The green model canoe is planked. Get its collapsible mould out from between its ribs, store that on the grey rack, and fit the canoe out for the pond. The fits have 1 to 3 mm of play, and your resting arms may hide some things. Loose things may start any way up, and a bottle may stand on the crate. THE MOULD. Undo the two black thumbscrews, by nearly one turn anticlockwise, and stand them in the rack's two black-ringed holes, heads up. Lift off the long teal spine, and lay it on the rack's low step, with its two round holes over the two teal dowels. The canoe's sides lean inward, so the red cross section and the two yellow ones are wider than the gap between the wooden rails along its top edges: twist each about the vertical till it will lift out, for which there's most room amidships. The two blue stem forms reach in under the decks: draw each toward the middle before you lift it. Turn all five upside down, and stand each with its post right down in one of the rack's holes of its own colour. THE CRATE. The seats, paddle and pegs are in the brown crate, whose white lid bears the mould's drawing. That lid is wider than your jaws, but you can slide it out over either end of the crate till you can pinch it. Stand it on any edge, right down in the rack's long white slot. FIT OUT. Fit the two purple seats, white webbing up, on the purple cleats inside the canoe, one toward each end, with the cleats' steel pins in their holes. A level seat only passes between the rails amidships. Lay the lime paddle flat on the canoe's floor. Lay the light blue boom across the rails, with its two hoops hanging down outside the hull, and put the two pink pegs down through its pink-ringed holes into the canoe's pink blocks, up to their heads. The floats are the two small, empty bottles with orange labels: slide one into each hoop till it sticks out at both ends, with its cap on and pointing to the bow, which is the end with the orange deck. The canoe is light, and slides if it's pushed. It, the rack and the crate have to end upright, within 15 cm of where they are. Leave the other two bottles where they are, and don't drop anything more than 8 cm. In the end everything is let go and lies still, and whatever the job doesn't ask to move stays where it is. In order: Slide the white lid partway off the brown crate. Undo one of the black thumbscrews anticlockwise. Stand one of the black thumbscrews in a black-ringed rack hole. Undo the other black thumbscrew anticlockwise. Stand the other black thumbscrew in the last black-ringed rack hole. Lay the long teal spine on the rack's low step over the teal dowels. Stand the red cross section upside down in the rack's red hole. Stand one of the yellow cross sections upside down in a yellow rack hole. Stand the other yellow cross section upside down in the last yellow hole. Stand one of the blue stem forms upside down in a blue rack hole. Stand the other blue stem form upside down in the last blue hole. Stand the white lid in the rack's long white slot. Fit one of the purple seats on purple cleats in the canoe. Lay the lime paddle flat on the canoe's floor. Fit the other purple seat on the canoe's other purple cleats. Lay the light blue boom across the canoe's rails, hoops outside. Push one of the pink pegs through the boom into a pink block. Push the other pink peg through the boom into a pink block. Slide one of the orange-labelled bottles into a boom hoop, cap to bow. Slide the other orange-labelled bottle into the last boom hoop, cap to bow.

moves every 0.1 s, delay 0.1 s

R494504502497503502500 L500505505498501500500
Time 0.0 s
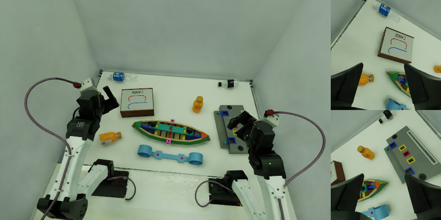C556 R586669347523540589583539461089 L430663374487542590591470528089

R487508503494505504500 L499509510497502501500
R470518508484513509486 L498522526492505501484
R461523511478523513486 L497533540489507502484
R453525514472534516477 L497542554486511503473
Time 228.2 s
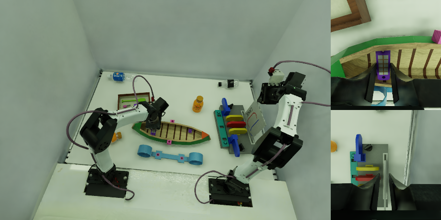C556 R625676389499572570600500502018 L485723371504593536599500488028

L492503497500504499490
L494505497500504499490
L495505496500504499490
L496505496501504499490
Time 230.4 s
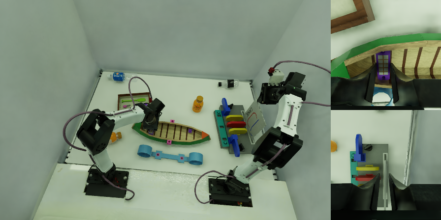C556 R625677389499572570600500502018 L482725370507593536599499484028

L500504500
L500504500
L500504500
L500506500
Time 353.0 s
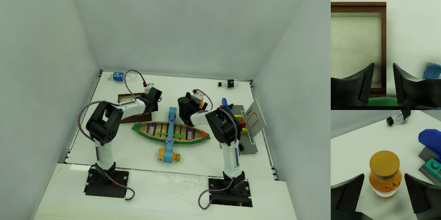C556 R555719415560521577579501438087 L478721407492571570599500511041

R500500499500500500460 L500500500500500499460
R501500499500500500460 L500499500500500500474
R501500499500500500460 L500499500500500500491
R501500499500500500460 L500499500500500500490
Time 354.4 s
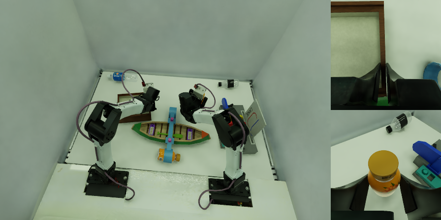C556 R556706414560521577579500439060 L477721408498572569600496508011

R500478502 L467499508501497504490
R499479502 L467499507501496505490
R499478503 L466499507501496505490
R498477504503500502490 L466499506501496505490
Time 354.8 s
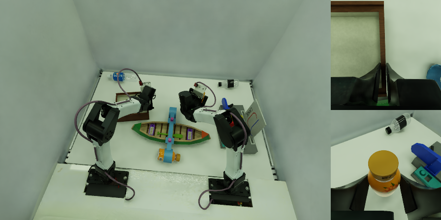C556 R556707414560523577579497439060 L473721409499572569600495507011

R498477504503500502490 L465498506501496505490
R498477504504500502490 L466499506501495506490
R499482503503500502490 L466498505501495506490
R500491501 L470499504501495506490
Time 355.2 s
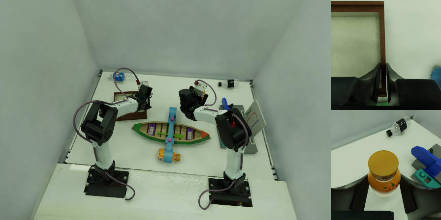C556 R555701415560521577579500439060 L470721411500572569600494506011

L474499502501495506490
R501505500 L476499502501495505530
R501505500 L477499502501495505530
R501505500 L478498502501495505527
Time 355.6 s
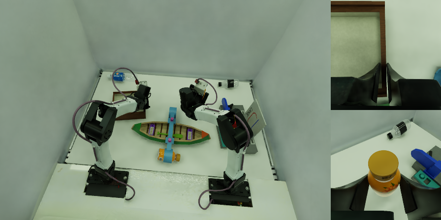C556 R555700415559521578579500439060 L467721411498572569600496507025

R501504500 L490495501502497503500
R501504500 L492495500502498504500
R501504500 L492495500502498503500
R501504500 L493496500502498503500
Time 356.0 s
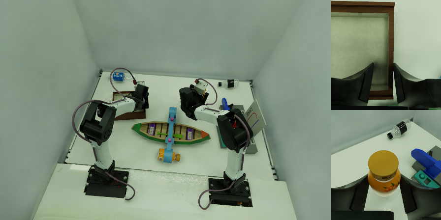C556 R555700415559521578579500439060 L465722412497572569600496509041

R501504500 L493489500501498503500
R501504500 L493483500501498503500
R501504500 L494472500501498503500
R500504500 L496461501
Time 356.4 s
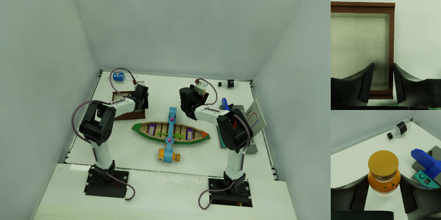C556 R555700415559521578579500439060 L463721411495572569600499509041

R500504500 L498459503
R500503500 L501461506503499499500
R500503500 L503472505502499498500
R500503500 L510485503500502496500
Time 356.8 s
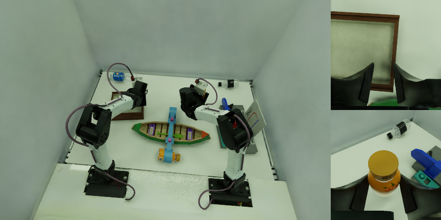C556 R555700415559521578579500439060 L459711411488570570599504514041

R500503500 L514493502499503495500
R500503500 L516494503499504494500
R500503500 L517493504500504493500
L518492505500504493500
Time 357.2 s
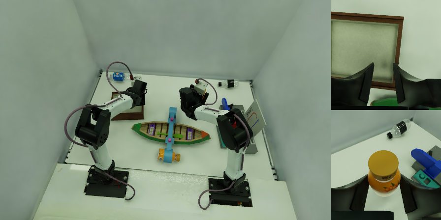C556 R555700415560521577579500439060 L458711410486571569599506514041

L518493505501504493500
L515497503500504494500
L511502500499503495500
L508503499499502496500
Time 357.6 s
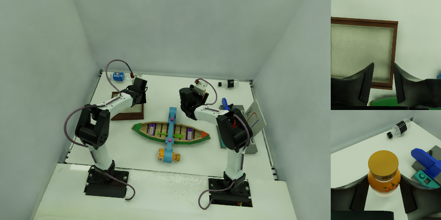C556 R555701415560521577579500439060 L461709412491571570599501512041

L505503500
L503502500
L501502500
hold
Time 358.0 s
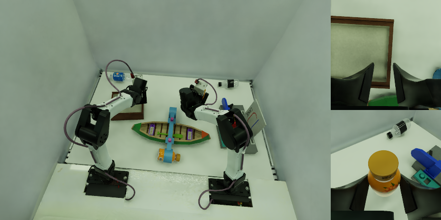C556 R555701415560521577579500439060 L462709412493571570599499511041

hold
hold
hold
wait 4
L499502500
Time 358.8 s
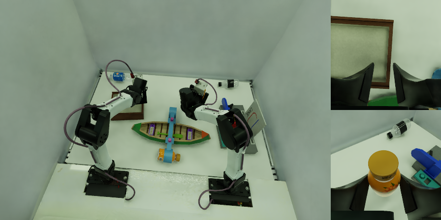C556 R555700415560521577579500439060 L462709412493571570599498511041

L499502499
L499502499
L499502499
L499502499
R495498497501498504490 L502497498498504502500
R490496495502497508490 L505491496496508502500
R475489488505492519490 L513478493491520504509
R461481481508488529490 L522464490487531505509
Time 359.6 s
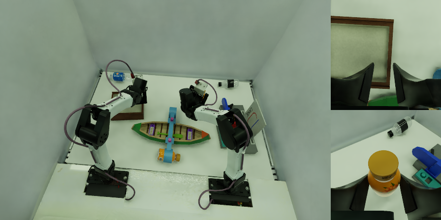C556 R554703415557524578580503440060 L463708411495573568600500508043

R446473474512484541490 L531453486485543505517
R432466470515481550490 L534455479482551505511
R425470468516480555490 L536467469481558505518
R424478468515479557490 L537476464480561504511
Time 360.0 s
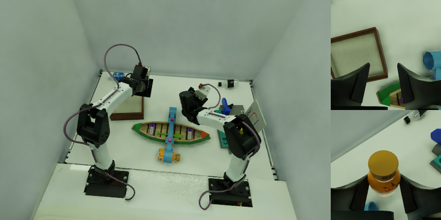C556 R542698408538531587581535453060 L471693413514577563597503476061

R427484471514480555490 L537485460482563500518
R429483474514480554490 L538486460485563496511
R437477479514483549490 L539490459490563490515
R444471483515485545490 L539492460493562486508
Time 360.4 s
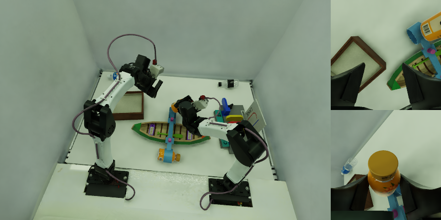C556 R524702399507532594560574470060 L483687407543584534566497425082

R451470486513487536490 L538497462496558481505
R462474489510490528490 L538498466499554478500
R475479495507494519490 L533500470501546477500
R484484497505496512490 L529499475502538476500
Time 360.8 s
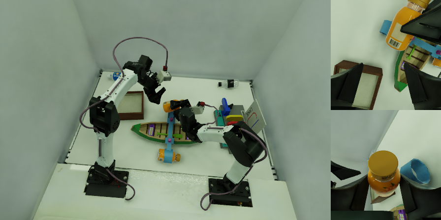C556 R514698396491524597542589482060 L492689400561579508527489404087

R487488497503497508490 L523496480502528479500
R489491496503497505490 L517496482500521483500
R490493496502497504490 L511498485498514487500
R490494496502497503490 L507498488497509490500
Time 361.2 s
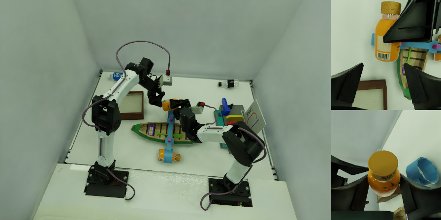C556 R513696396488520597536592485060 L498690397572569494499492400087

R491495496501497503490 L504497488496506492500
R494497498 L503496490496505494500
R498498499 L502495490496504494500
L502495491495503494500
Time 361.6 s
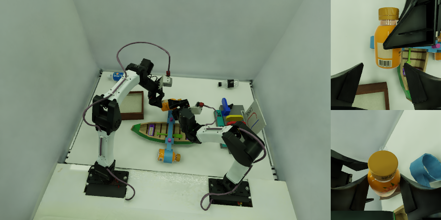C556 R511695395485519597534593487060 L498690396573568492496493400087

L502495491495503495500
L502496491495502496500
L500498494497501497500
L499498498
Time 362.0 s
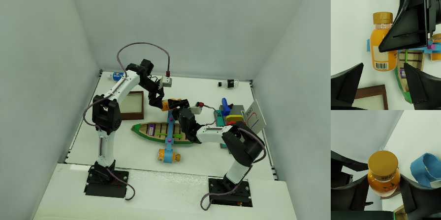C556 R510695395485519597534593487060 L499690394575564488493489401087

L499498500
hold
hold
hold
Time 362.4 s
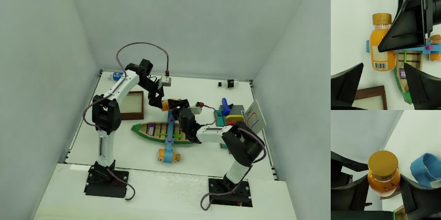C556 R510695395485519597534593487060 L499689394577563487493488401087

L500505499500500502500
L500510500
L502515500501499503500
L503518501502499503500
L505517503503499502500
L507512505505499502500
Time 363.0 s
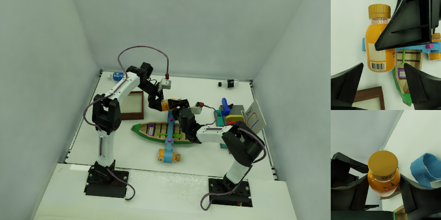C556 R510695395485519597534593487060 L499695392576564485493485401087

L508508505506499501500
L508506504505499501500
L507502504505499501500
L506496504505499502500
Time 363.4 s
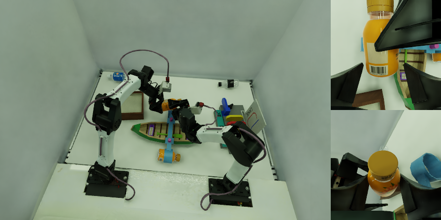C556 R510695395485519597534593487060 L500700392576564485493485401087

L505494504505499502500
L504494503504499502500
L504495503504499502500
L504494503504499502500
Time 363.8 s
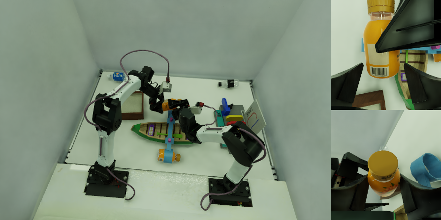C556 R510695395485519597534593487060 L500700393576564485493486401087

L503494503504499501500
L502494503504499501500
L500493503503499500500
L499494502
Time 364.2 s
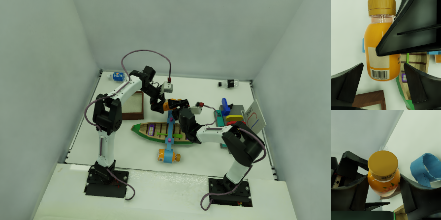C556 R511695395485519597534593487060 L501699393575565487494488401087

L500496500
hold
hold
hold
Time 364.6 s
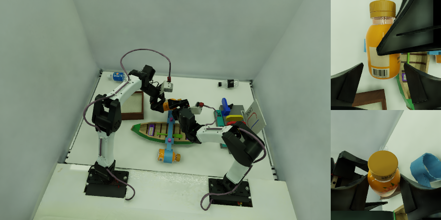C556 R511695395485519597534593487060 L501698393575565488494489401087

L500500500500500500460
L500500500500500500460
L500500500500500500460
L500500501501500500460
